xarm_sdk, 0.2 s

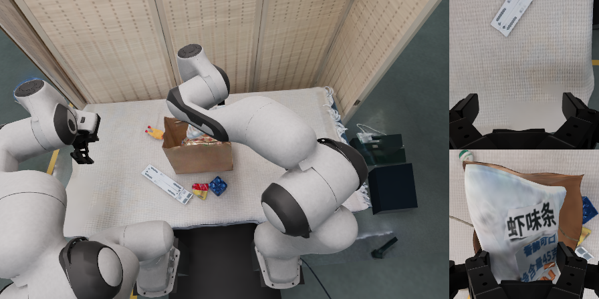R 440 13 332, 0 -6 -100, -100 -6 1, 61. L 327 420 341, 0 0 -100, -100 2 0, 85. Camera -122 -35 1132, 47 -2 -88, -6 -100 -1
right.set_servo_cartesian([440.2, 12.6, 332.4, 179.6, -3.6, -86.4])
right.set_gripper_position(611)
left.set_servo_cartesian([326.8, 420.4, 340.9, 179.8, -0.3, -91.1])
left.set_gripper_position(849)

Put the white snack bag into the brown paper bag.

right.set_servo_cartesian([439.3, 44.9, 337.4, 179.6, -0.2, -87.9])
right.set_gripper_position(614)
left.set_servo_cartesian([326.6, 420.5, 340.9, 179.8, -0.3, -91.1])
